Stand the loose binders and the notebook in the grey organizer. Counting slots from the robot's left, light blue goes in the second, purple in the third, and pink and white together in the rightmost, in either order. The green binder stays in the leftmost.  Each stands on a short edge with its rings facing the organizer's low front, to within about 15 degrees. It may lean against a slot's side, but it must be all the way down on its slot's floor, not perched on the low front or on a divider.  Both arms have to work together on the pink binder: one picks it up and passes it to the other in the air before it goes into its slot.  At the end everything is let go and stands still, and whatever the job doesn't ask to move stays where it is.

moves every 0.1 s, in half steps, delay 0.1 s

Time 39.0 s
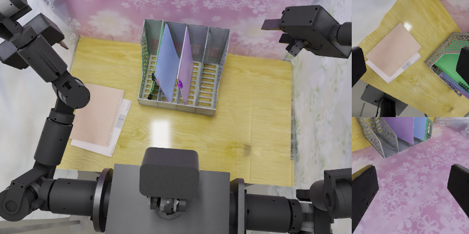C573 R558663358453572550422439513064e591632257 L403708365510597521580480557086e430684324

L522554486468498490500e494500501
L524556483464500492500e494500501
L529556479461500493500e492500502
L532556478463504494500e492502504
L534554480463508497500e492502504
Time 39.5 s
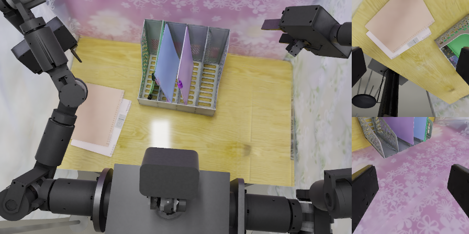C573 R558663358452572550422439513064e591632257 L410723361518598489578493563086e428684324

L534548480467508499500e491504506
L533542481473510501500e494506505
L533538484476510500500e494506505
L531532487480510501500e493506507
L527526489484510501500e494508505
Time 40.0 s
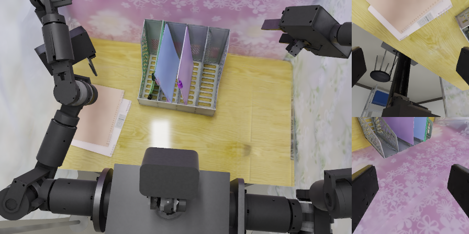C573 R558663358452572550422439513064e591632257 L419734356516591461582509556086e426685326

L523520492489510502500e497506505
L518514495493506500500e498504503
L511508498496504499500e499504502
L504504498e500502500
hold
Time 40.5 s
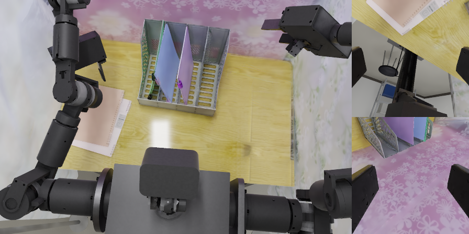C573 R558663358452572550422439513064e591632257 L424739354513587453586514549086e425686327

hold
hold
hold
L499502502e500498500
L494506505501496498500e497498501
L490510508501490498500e494496501
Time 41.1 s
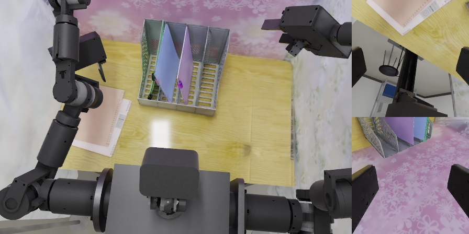C573 R558663358452572550422439513065e591632257 L424739354513587453586514549086e425686327

L488518511501488498500e491494503
L481524514501486498500e488492504
L478532511501482498500e485490504
L474540509498482499500e482488505
L472546502496484499500e477488506
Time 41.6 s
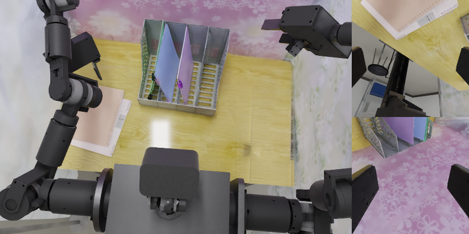C573 R558663358452572550422439513065e591632257 L419746357521587456578512561086e422685328

L472554495494484501500e479488505
L473560486493488503500e478488504
L473566476491492503500e477488506
L475570466488496504500e474490506
L500500500500500500500
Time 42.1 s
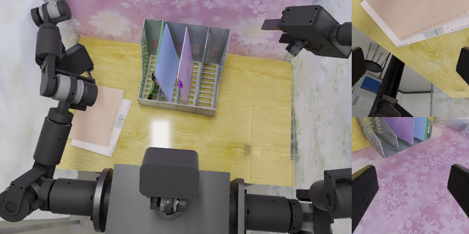C573 R558663358452572550422439513065e591632257 L412759355524585454571517568086e416682329

L500500500500500500500
L504498512
L502498504
hold
hold
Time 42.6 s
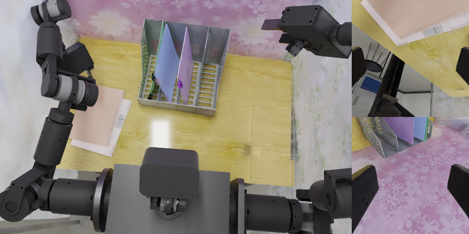C573 R558663358452572550422439513065e591632257 L412758355524585454571517568086e417682329

L501504498e500500500
L505514493497500501500e497496501
L509526487495498504500e496492499
L513536478492500504500e496488499
L517542473492504504500e494486498
L521546466494508505500e497484498
